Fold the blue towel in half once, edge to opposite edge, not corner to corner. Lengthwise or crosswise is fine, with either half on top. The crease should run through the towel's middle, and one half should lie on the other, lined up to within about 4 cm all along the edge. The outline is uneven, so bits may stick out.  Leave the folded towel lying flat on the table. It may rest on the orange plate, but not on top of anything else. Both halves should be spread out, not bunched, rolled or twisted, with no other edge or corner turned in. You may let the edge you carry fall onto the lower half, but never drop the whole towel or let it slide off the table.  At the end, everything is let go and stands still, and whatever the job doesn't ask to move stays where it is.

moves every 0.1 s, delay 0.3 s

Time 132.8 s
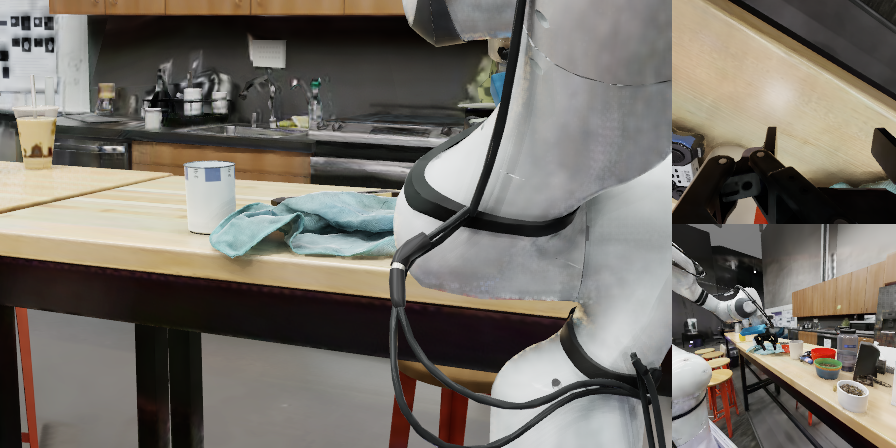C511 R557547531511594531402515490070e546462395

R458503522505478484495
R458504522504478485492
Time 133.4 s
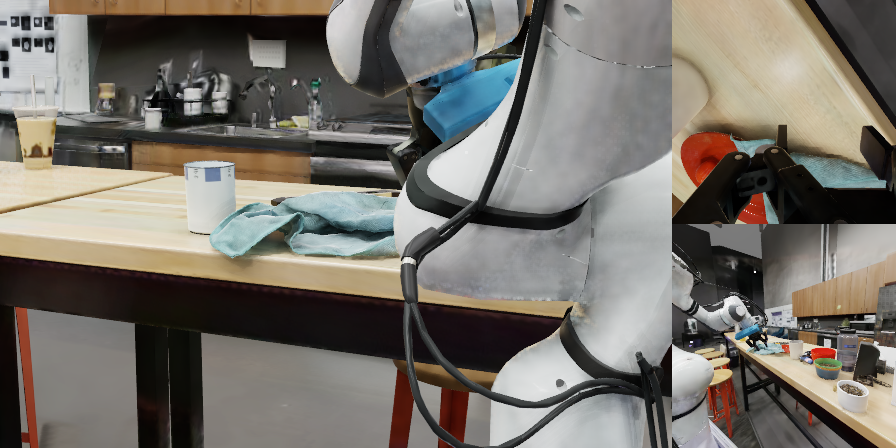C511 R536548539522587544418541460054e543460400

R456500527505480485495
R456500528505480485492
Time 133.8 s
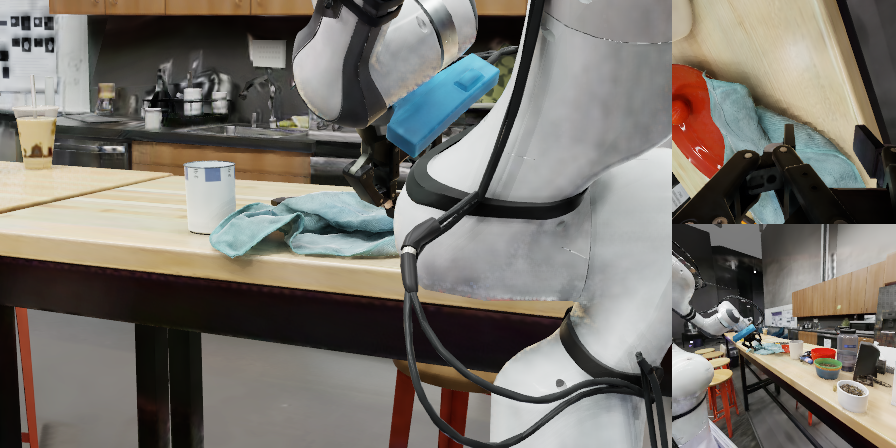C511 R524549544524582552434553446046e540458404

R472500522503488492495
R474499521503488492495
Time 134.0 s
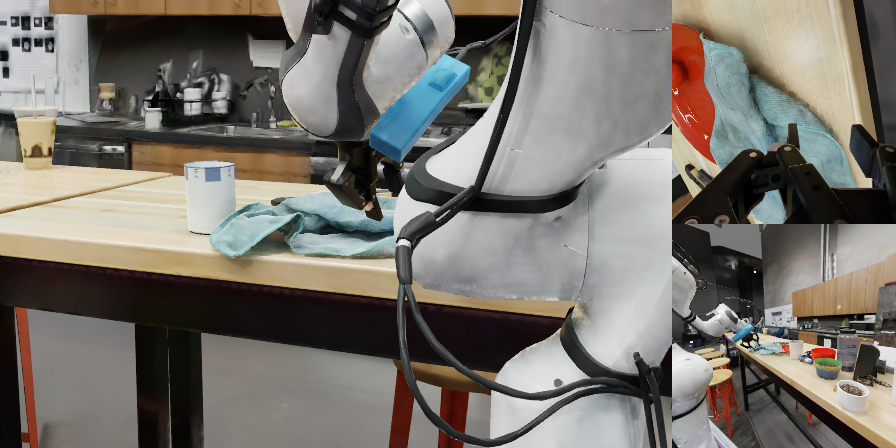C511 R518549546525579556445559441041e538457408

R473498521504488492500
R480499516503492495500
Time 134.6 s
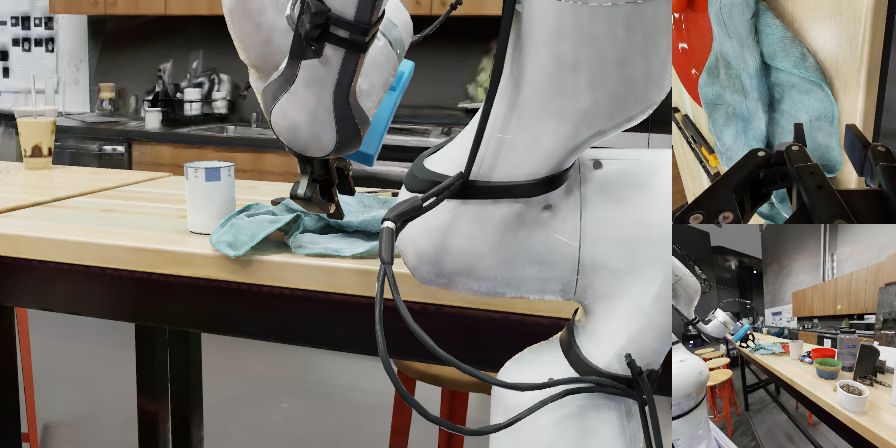C511 R506550552523574564466567435035e534456415

R487498512502496498500
R488498512502496498500
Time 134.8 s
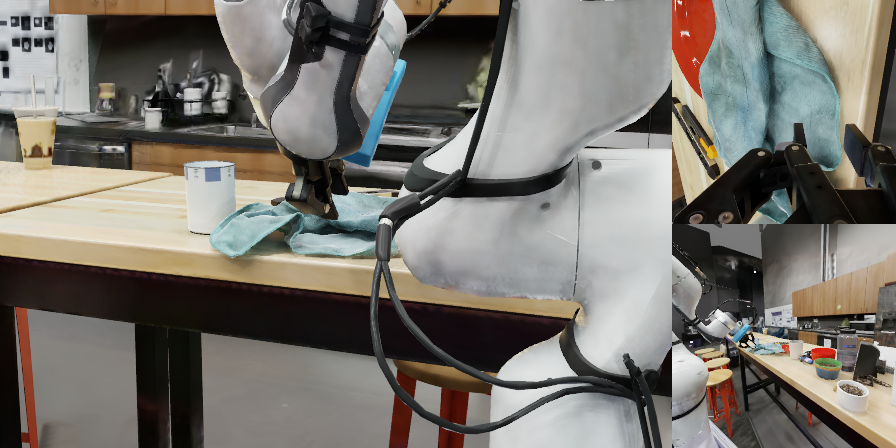C511 R504551553523572565470569434035e533456417

R488498511502496498500
R488498511502496498500
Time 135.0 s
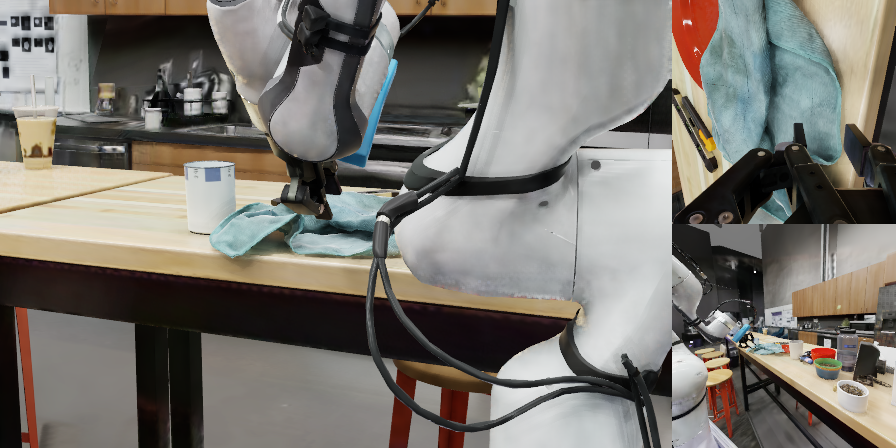C511 R502551554523572566474570434035e532456418

R491497510502497499500
R494497508
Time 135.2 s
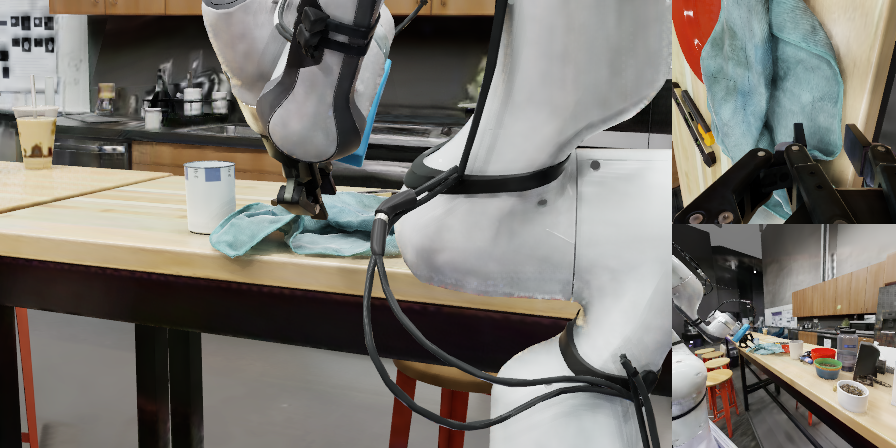C511 R501551555523571567476570433035e532456419

R496497507
R497497507
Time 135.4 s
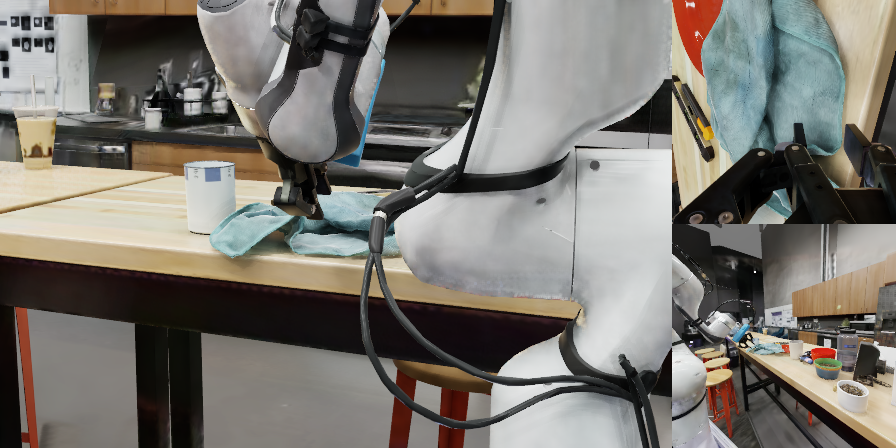C511 R499551555522571567478571433035e532456420

R497497507
R497497507
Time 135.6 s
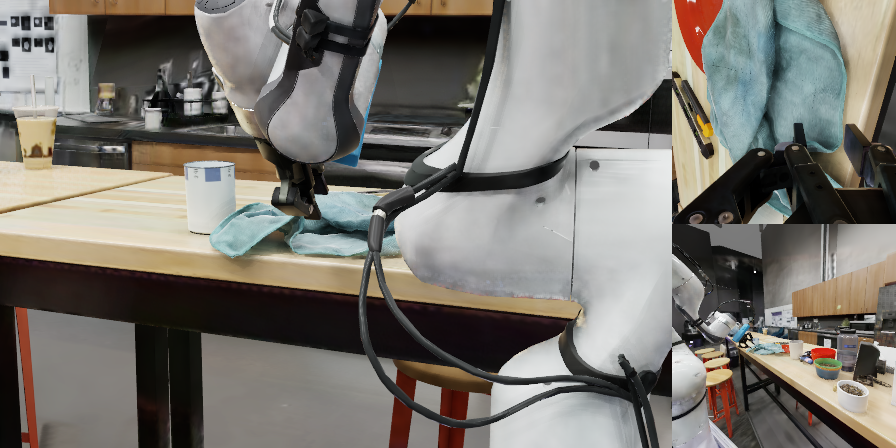C511 R499551556522570567479571433035e532455420

R498498505
R498499503
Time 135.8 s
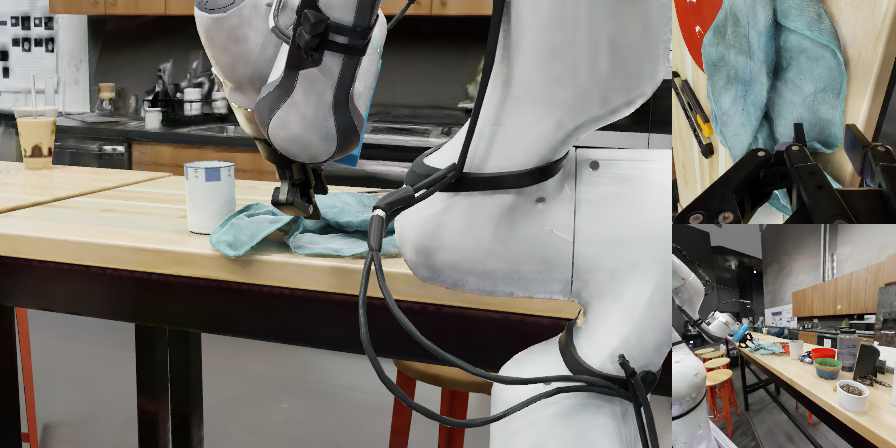C511 R498551556522570568479571433035e532455420

R499499502
hold
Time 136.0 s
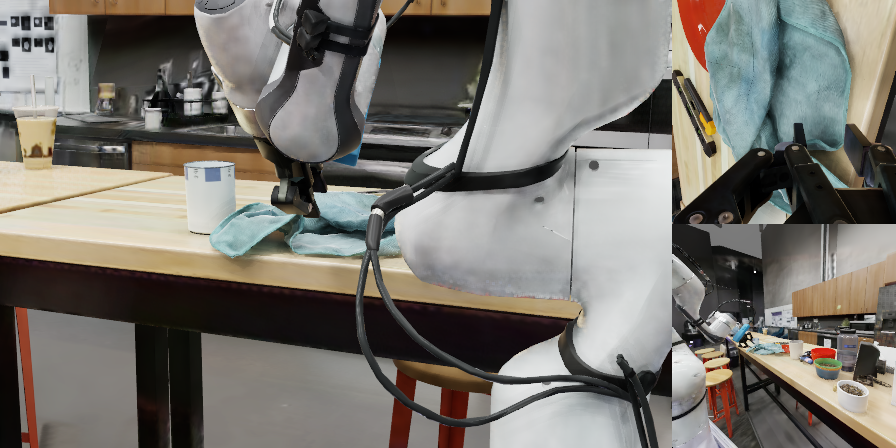C511 R498550557522570568479572434035e531455421

hold
hold
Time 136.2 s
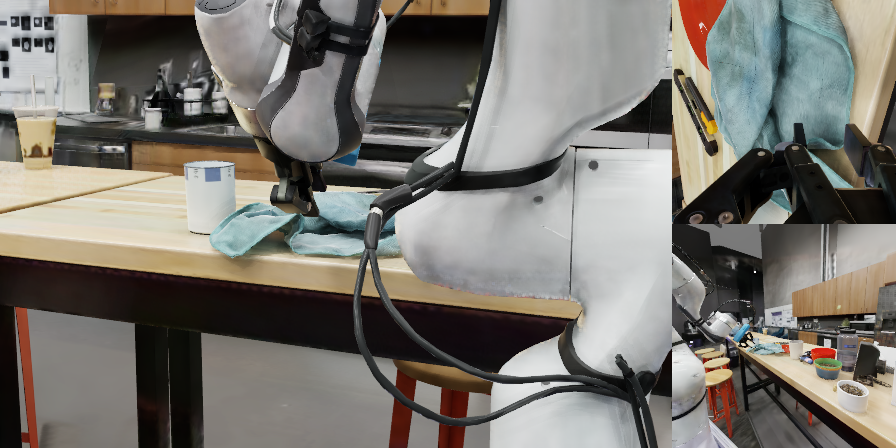C511 R498550557522570568479572434035e531455421

hold
R504515499503502499500
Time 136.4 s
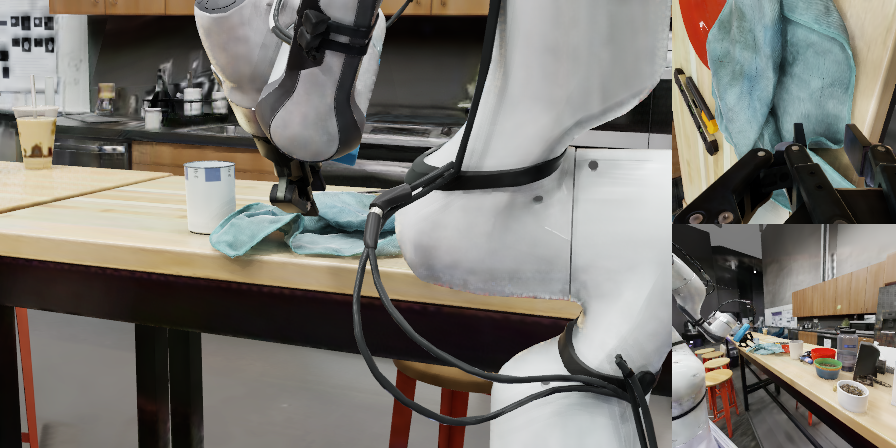C511 R498550557522570569479572434035e531455422

R507529500506505498500
R508533499506505498500
R509535505504504499500
R510531512
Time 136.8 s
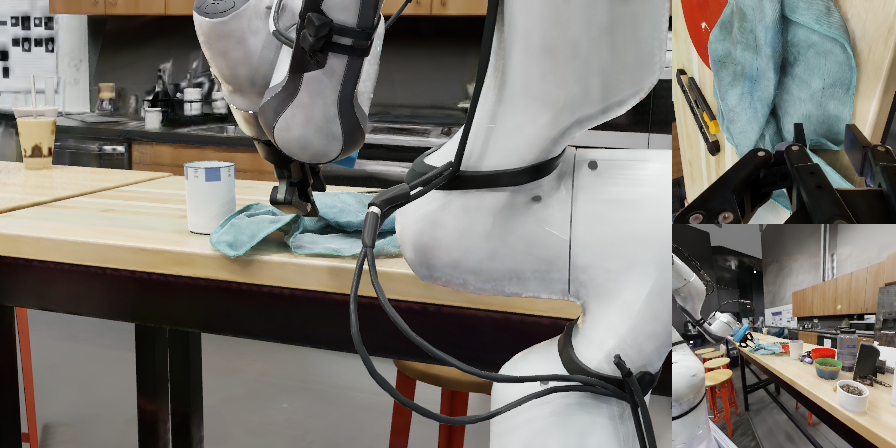C511 R498551558523568570479574436035e530456422

R508522513
R505515512
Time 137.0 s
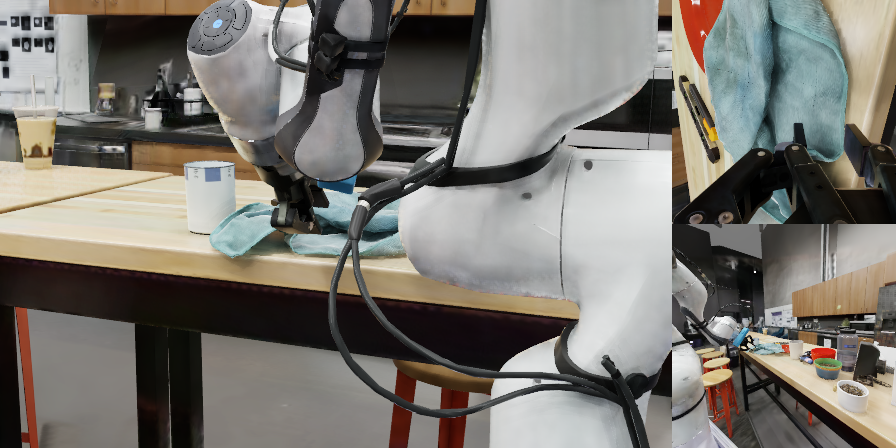C511 R499557558526565572478576439035e527456425

R501508509499501501491
R500504505500501500491
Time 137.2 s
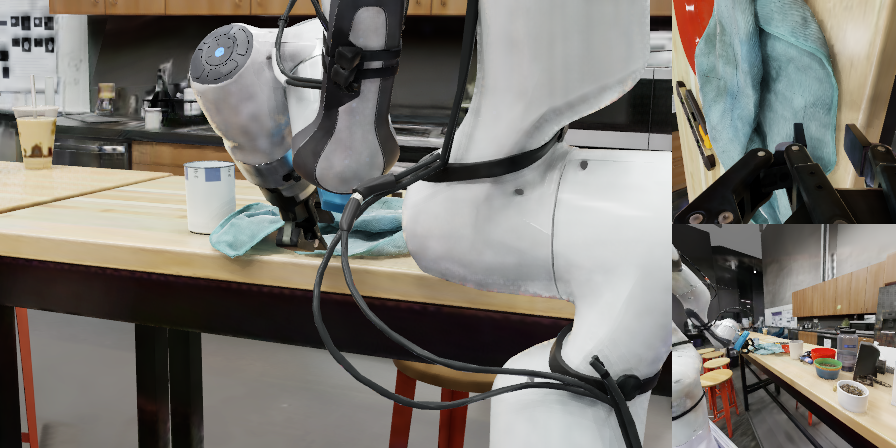C511 R501561559527564572478577440035e526456429

R500504501500501499483
R501503500500501499490
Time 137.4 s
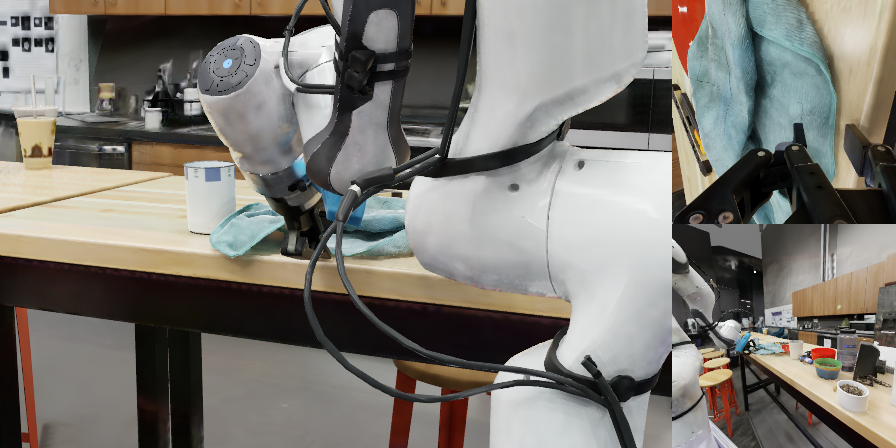C511 R502564561526564572477577440033e527456433

R502502500500501498478
R503502500500501498485
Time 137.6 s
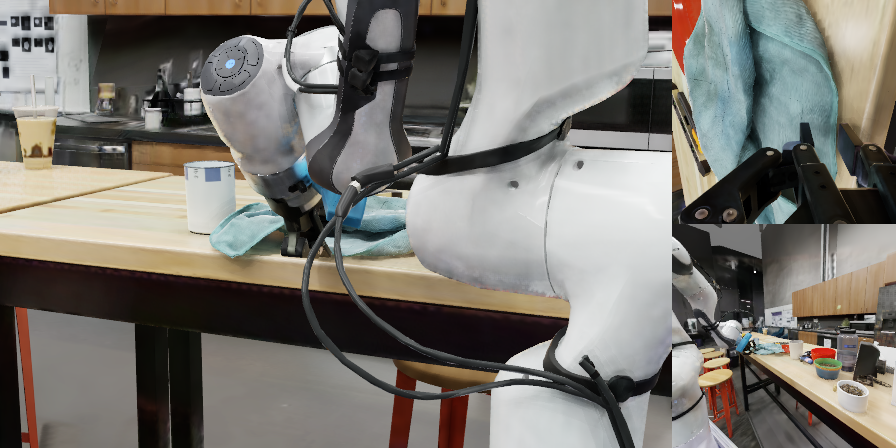C511 R501565561525565572477576439023e528455435

R503501500500501498488
R504503499500501498492
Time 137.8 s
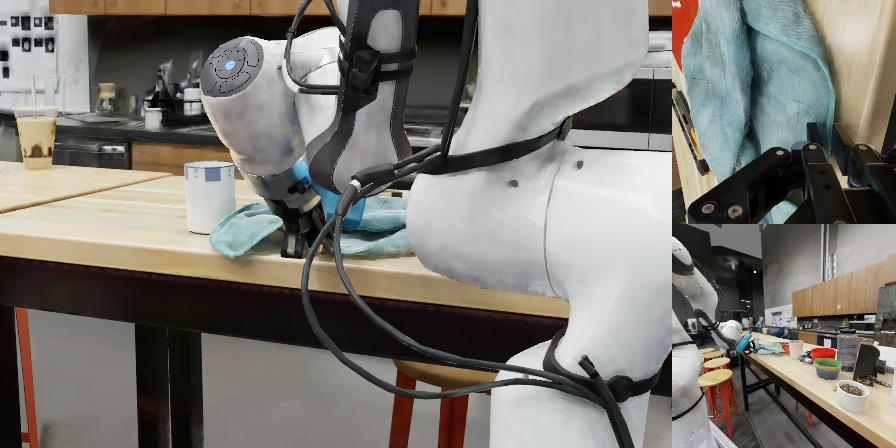C511 R501565561525565572476576439013e528455435

R504503499500501498492
R504503499500501498492
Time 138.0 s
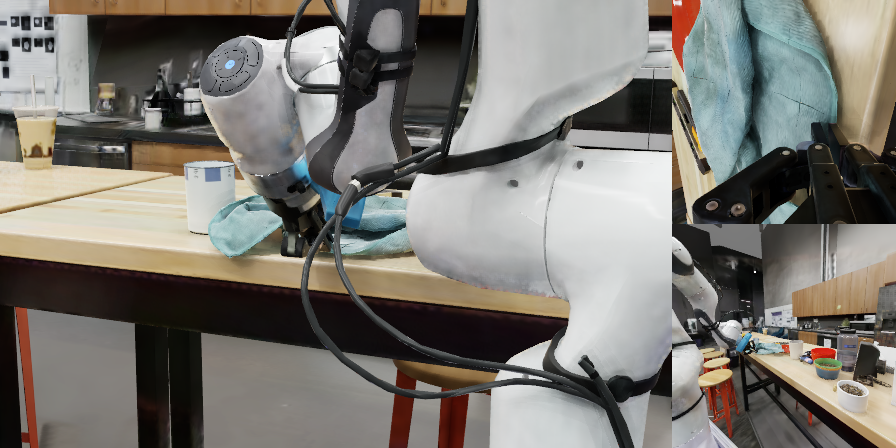C511 R501565562525565572477576440009e528455435

R503502499
R503502499
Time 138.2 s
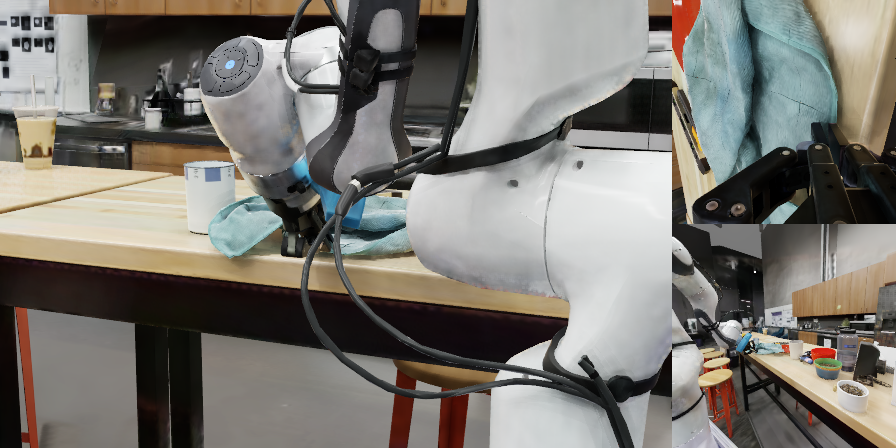C511 R501565562525565572477576440009e528455435

R503502499
R502502499
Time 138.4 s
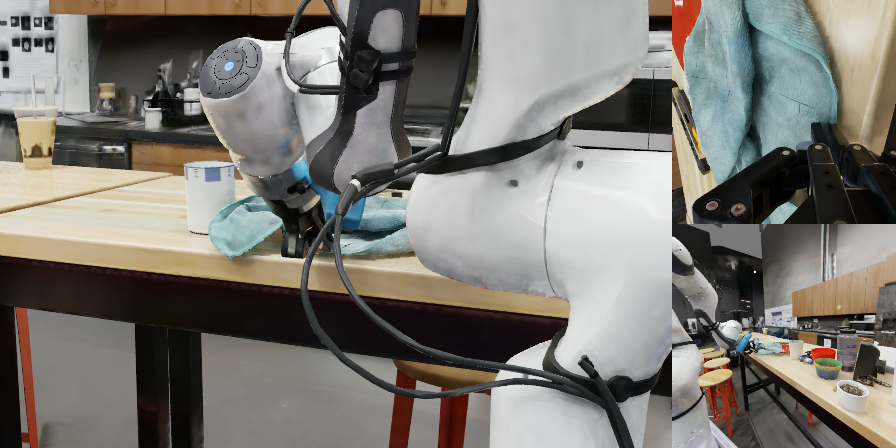C511 R501565562525564572477577440009e528455435

R501490498496501501492
R500477497493501502492
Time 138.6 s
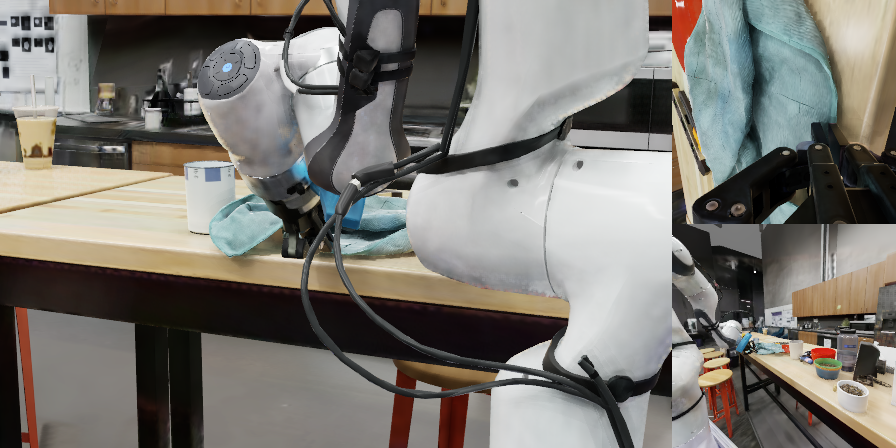C511 R501565562526564572478577440009e528455435

R500465498490500503492
R500455500489498504492
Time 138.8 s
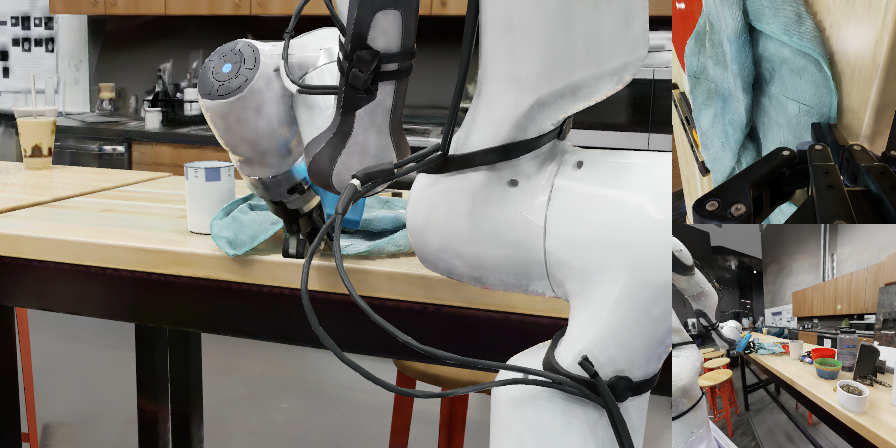C511 R501565562526564572477577440009e528455435

R500448504488497505492
R501445508487497505492
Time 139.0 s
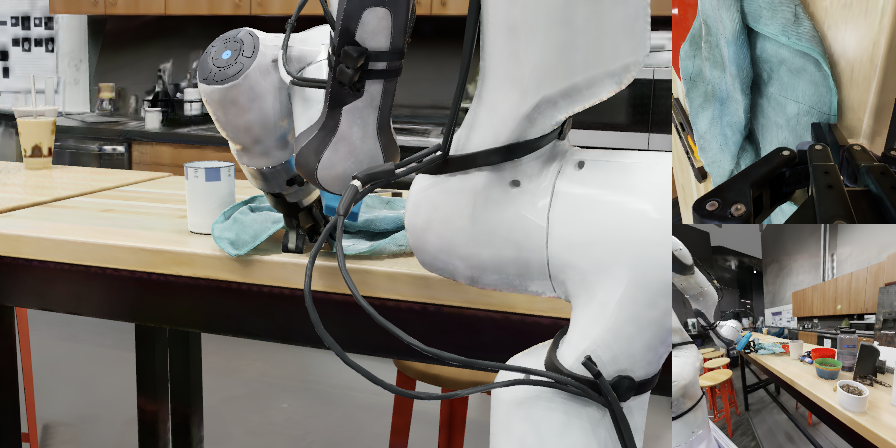C511 R502564561527569568474573436009e529455435

R503445514484496506492
R503446519482496508492
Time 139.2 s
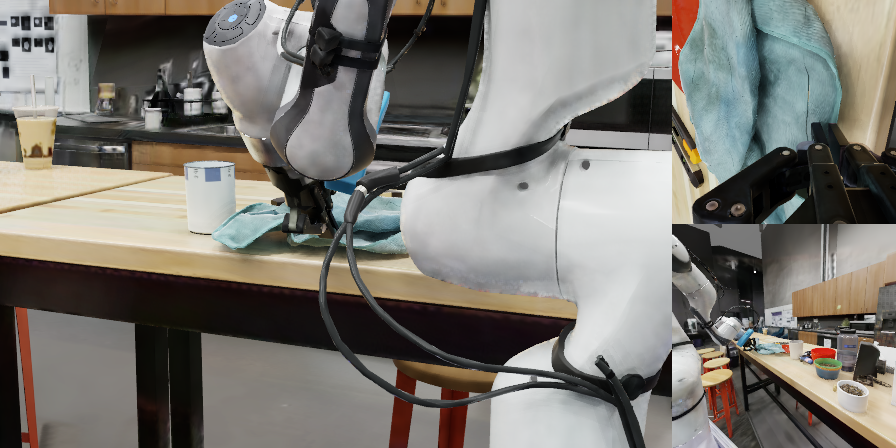C511 R502559561525574562472567432009e531455432

R504452525480496509492
R503458530479496511492
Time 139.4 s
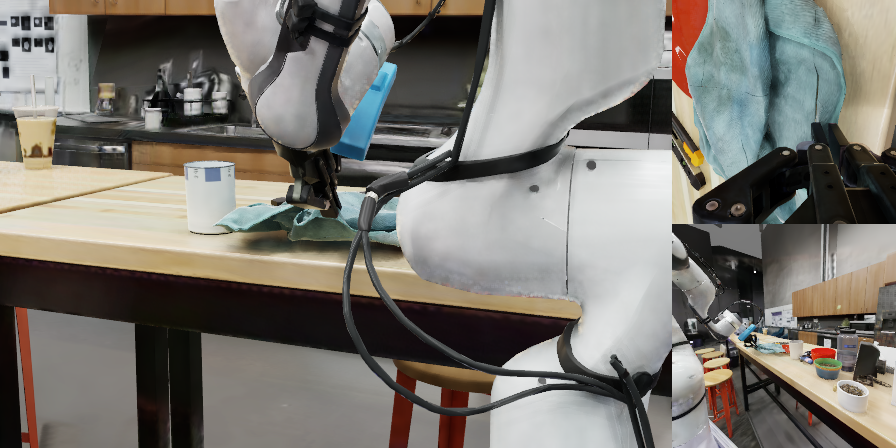C511 R503553562524579556470561427009e534454430

R501466534478496511492
R500470538477495512492
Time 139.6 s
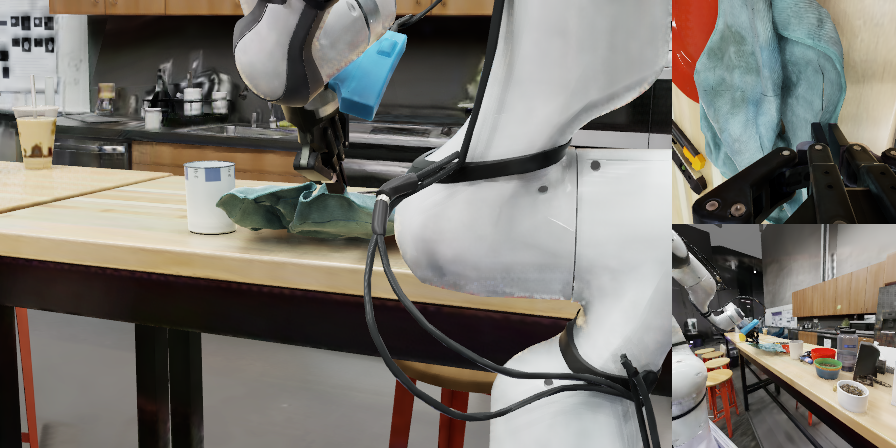C511 R506546564522585548468553421009e536454431

R496478531484495510492
R492483524491495508492
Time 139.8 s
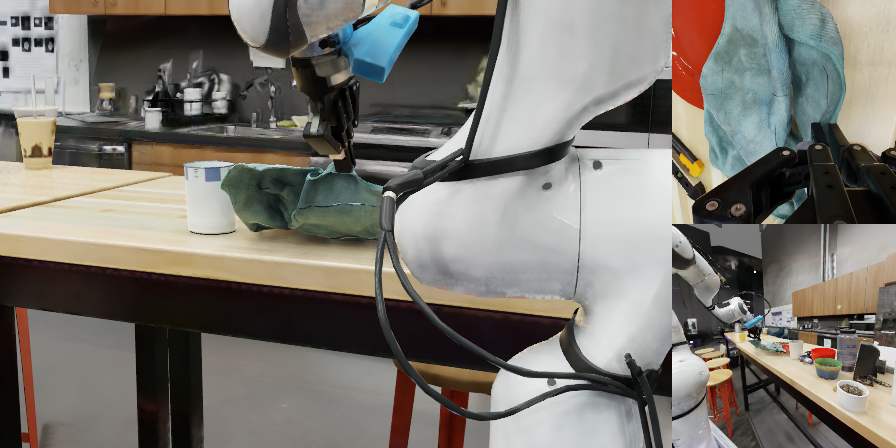C511 R509539568517592536465539415009e539454437

R489487514497496505492
R489487507499496504492
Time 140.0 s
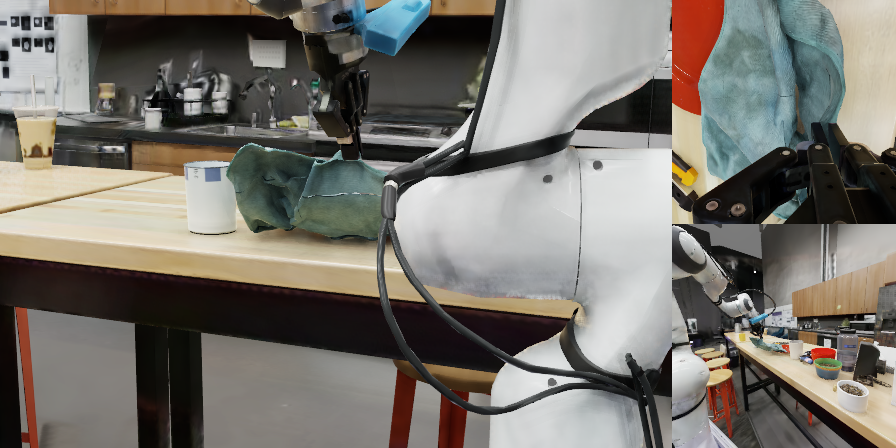C511 R510537571514595527464531412009e540454442

R490485503501496503492
R491484503501497503492
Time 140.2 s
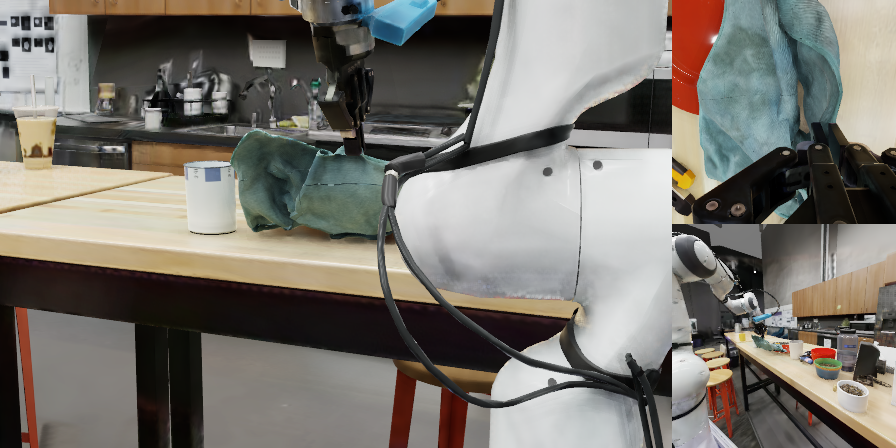C511 R510538575511597522464524410009e541455448

R495486502502498502492
R498490501
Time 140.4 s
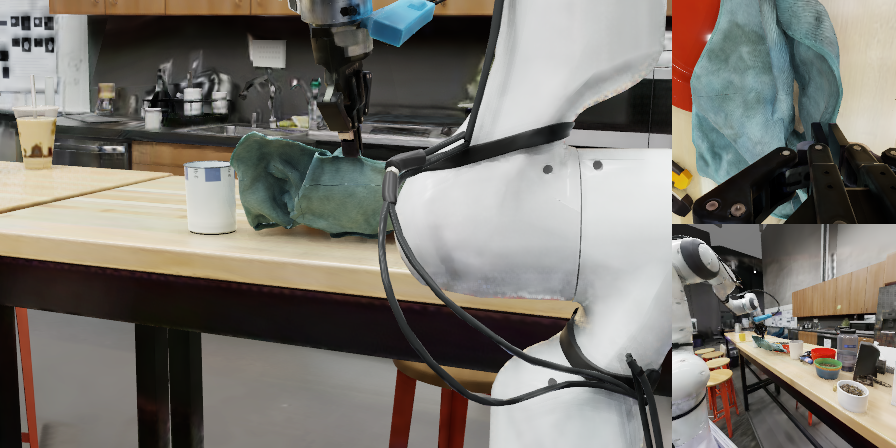C511 R509537575510597521464523410009e541455450

R501495499
R502498498
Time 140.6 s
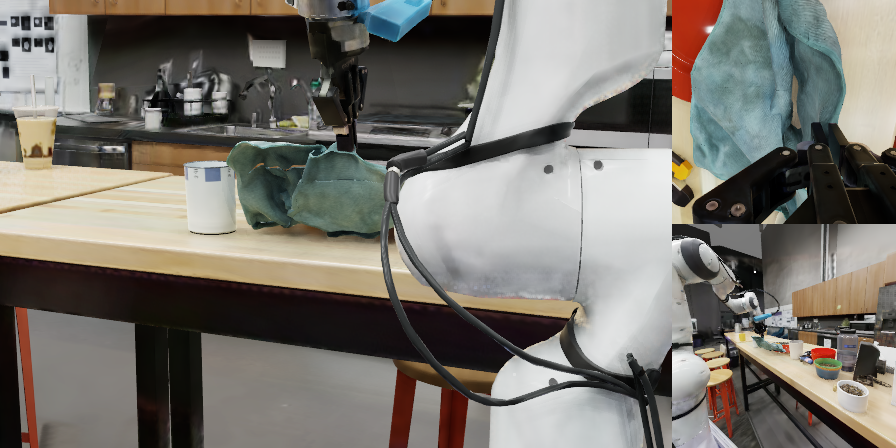C511 R507535576509597522465524409009e541455449

R502499498
R501501498
